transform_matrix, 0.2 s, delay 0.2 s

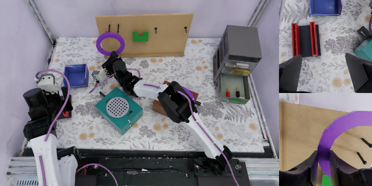R 524 167 143, 83 53 -16, 8 17 98, 20. L 230 365 205, 83 11 -54, 14 -99 0, 80. Camera -173 12 972, 50 2 -87, 1 -100 -2
right matrix: -0.547 0.077 0.834 0.524 0.831 0.167 0.530 0.167 -0.098 0.983 -0.155 0.143; gripper: 0.020
left matrix: 0.534 0.136 0.835 0.230 0.073 -0.991 0.115 0.365 0.843 -0.001 -0.539 0.205; gripper: 0.080

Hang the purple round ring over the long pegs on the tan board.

right matrix: -0.490 0.006 0.871 0.534 0.868 0.098 0.488 0.159 -0.082 0.995 -0.053 0.162; gripper: 0.000
left matrix: 0.535 0.139 0.834 0.230 0.073 -0.990 0.118 0.365 0.842 -0.002 -0.540 0.205
